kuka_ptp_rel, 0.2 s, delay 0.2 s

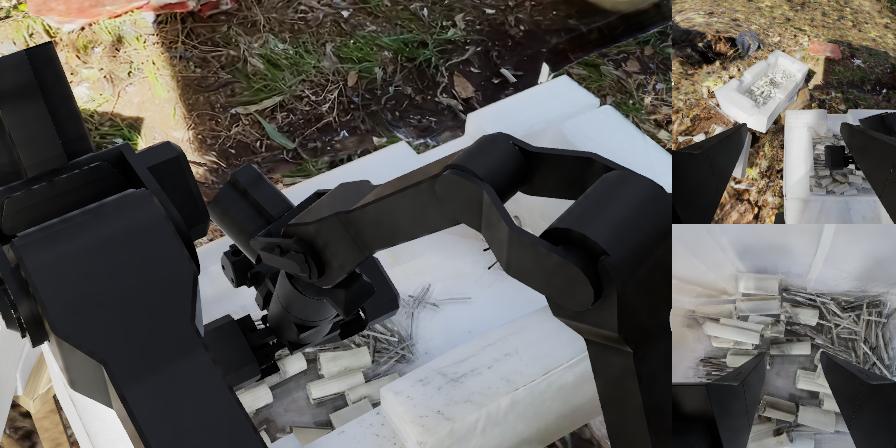R joints 17 114 65 -22 4 16, 393 -45 54, 32 2 -95, 1 -100 -1, 49. L joints 0 69 75 -45 0 -1, 350 154 364, 77 1 -64, 2 -100 1, 86. Camera -127 209 850, 59 -35 -73, -51 -86 0

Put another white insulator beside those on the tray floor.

R: PTP_REL {A1 -0.05, A2 2.22, A3 0.23, A4 2.00, A5 -0.02, A6 -0.05}
R: GRIP(49.6)
